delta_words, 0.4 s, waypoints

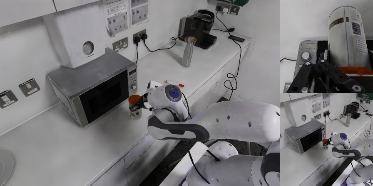R -22 699 629, -43 75 51, -76 0 -65, 72. Camera 856, 0 70 72, 100 1 0

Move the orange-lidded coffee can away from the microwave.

R left 130 up 40 near 60 ccw 10 close 40
